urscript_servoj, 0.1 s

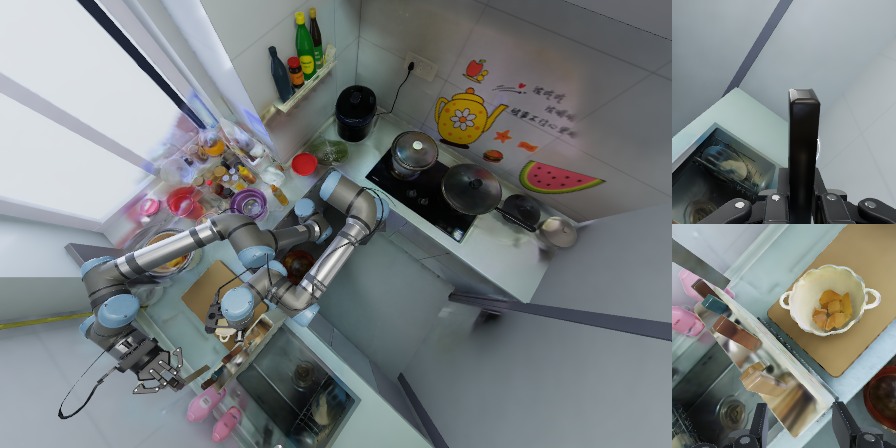R joints -305 -115 -58 -68 86 47, -549 370 419, -34 37 -86, 94 16 -30, 50. L joints -143 -51 31 -39 339 -160, -713 509 502, -64 -72 -28, -70 40 59, 17. Camera -372 -5 1201, 27 3 -96, 2 -100 -3
servoj([-5.3313, -1.9991, -1.0132, -1.1872, 1.4982, 0.8202]) # right
rq_move(109) # right
servoj([-2.4908, -0.8937, 0.5415, -0.6795, 5.9227, -2.8012]) # left
rq_move(205) # left

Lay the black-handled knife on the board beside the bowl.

servoj([-2.5084, -0.9746, 0.6954, -0.8601, 5.8815, -2.9750]) # left
rq_move(255) # left
